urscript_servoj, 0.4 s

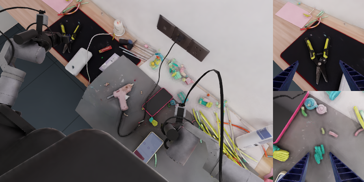R joints -67 -50 88 -114 -43 62 -21, 335 -105 14, 31 14 -94, 41 -91 0, 51. L joints 8 39 29 -92 33 45 78, 370 630 95, 68 40 -62, 50 -86 0, 103. Camera 158 -19 847, 25 18 -95, 59 -81 0
servoj([-1.1714, -0.8730, 1.5313, -1.9812, -0.7428, 1.0782, -0.3610]) # right
rq_move(128) # right
servoj([0.1359, 0.6782, 0.5000, -1.6115, 0.5806, 0.7795, 1.3656]) # left
rq_move(2) # left

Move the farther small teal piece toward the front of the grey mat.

servoj([-1.1675, -0.8714, 1.5329, -1.9751, -0.7374, 1.0712, -0.3623]) # right
rq_move(255) # right
rq_move(0) # left
